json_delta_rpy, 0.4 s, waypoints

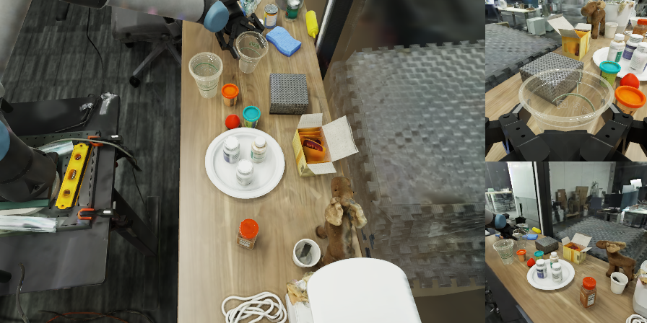R 633 327 95, 45 -80 -40, -87 -50 1, 85. Camera 535 -404 827, 6 44 -89, 100 -7 3

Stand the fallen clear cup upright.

{"arm": {"position": {"x": -0.6, "y": 1.8, "z": 3.1}, "rotation": {"roll": 0.1, "pitch": -0.2, "yaw": 0.1}}}
